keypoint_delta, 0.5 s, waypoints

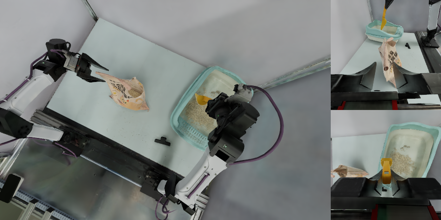R 206 585 99, 11 66 74, 91 24 -35, 21. L -294 654 247, 97 6 -24, -25 4 -97, 52. Camera 907, 1 99 11, 100 -1 0

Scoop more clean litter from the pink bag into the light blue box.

R352504495457554425415550435 L500445501498499494502501502
